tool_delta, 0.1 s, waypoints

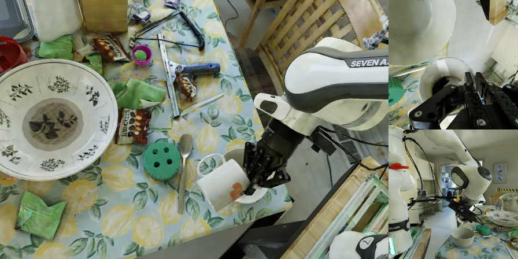R 224 631 110, -35 67 -66, 35 -56 -75, 9. Camera 795, 15 92 35, 99 -16 0

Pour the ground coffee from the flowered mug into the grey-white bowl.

R496506498498499498491
